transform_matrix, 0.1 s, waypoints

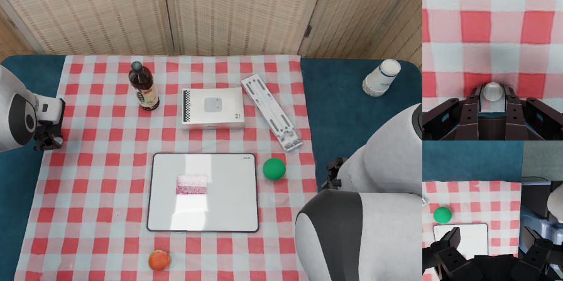R 324 -257 296, -4 -1 -100, -100 1 4, 85. L 587 421 20, -1 0 -100, -100 -2 1, 26. Camera 215 -38 879, 39 0 -92, 0 -100 0
right matrix: -0.014 -0.999 -0.036 0.324 -1.000 0.014 -0.010 -0.257 0.011 0.036 -0.999 0.296; gripper: 0.085
left matrix: 0.023 -1.000 -0.005 0.587 -1.000 -0.023 -0.004 0.421 0.004 0.005 -1.000 0.020; gripper: 0.026

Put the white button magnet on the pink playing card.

left matrix: 0.024 -1.000 -0.011 0.584 -1.000 -0.023 -0.008 0.416 0.008 0.011 -1.000 0.050; gripper: 0.000
